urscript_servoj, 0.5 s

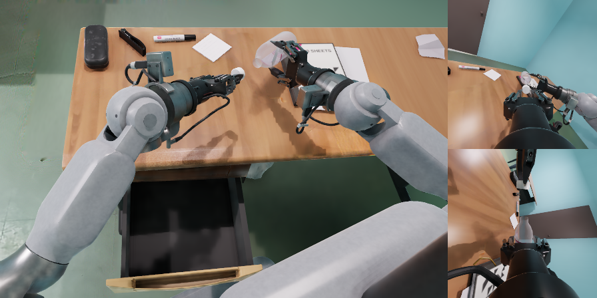R joints -64 39 24 120 -36 -26 -30, 575 -289 131, 93 8 -35, 36 -12 92, 63. L joints 17 -60 19 -106 -94 40 -16, 507 -145 172, 36 -86 -37, -68 -51 53, 29. Camera 61 169 753, 42 -31 -86, -43 -90 11
servoj([-1.1144, 0.6785, 0.4210, 2.0960, -0.6255, -0.4606, -0.5174]) # right
rq_move(73) # right
servoj([0.2913, -1.0495, 0.3399, -1.8571, -1.6490, 0.7047, -0.2756]) # left
rq_move(171) # left

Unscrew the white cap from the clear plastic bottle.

servoj([-1.0249, 0.4353, 0.5026, 1.8750, -0.5540, -0.2256, -0.7637]) # right
rq_move(192) # right
servoj([-0.4736, -1.0142, 1.0894, -1.5247, -1.3324, 0.7253, 0.5054]) # left
rq_move(255) # left
